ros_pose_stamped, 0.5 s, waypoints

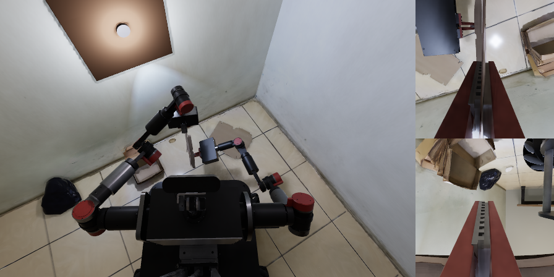R 406 50 284, -13 93 -34, -99 -14 1, 0. L 430 65 548, 1 0 -100, -14 99 0, 1. Camera -129 -40 1490, 48 -1 -88, -2 -100 0
right_pose: {position: {x: 0.4060, y: 0.0496, z: 0.2835}, orientation: {x: -0.617, y: 0.541, z: 0.434, w: 0.374}}
right_gripper: {position: 0.0000}
left_pose: {position: {x: 0.4298, y: 0.0654, z: 0.5484}, orientation: {x: -0.071, y: 0.997, z: 0.001, w: 0.003}}
left_gripper: {position: 0.0008}

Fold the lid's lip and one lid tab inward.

right_pose: {position: {x: 0.4064, y: 0.0495, z: 0.2970}, orientation: {x: -0.616, y: 0.540, z: 0.434, w: 0.374}}
left_pose: {position: {x: 0.4273, y: 0.0652, z: 0.5458}, orientation: {x: -0.072, y: 0.997, z: 0.002, w: 0.001}}
left_gripper: {position: 0.0000}
